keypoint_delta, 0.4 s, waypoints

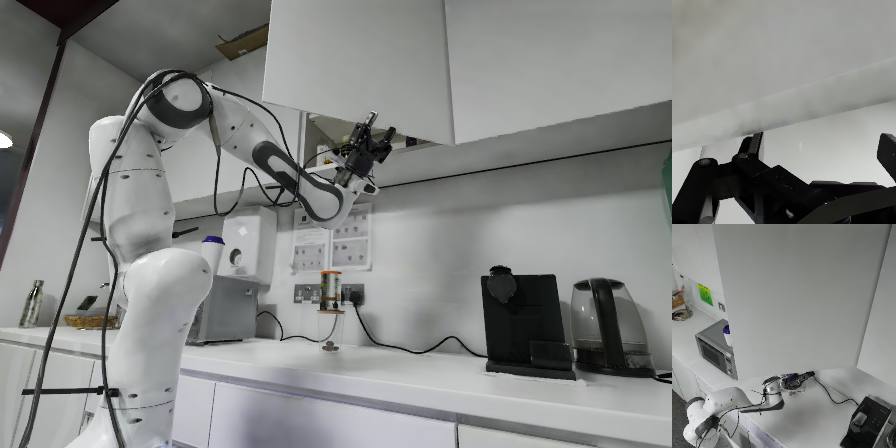R 120 -513 786, 48 -78 -40, -65 -1 -76, 88. Camera 130, -1 -26 97, 100 -3 0

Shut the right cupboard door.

R461493538499497526524499507
